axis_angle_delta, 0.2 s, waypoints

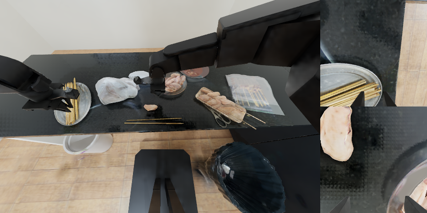R 531 38 99, 8 1 -100, 100 4 9, 51. L 391 396 161, -2 0 -100, -100 -4 2, 17. Base. Camera 218 25 478, 50 0 -87, 0 -100 0

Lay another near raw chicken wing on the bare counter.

right position: 2.1 -2.4 -0.1; rotation: -0.07 0.02 -1.00 2.3; gripper: 5.3
left position: 0.0 0.0 0.0; gripper: 1.8
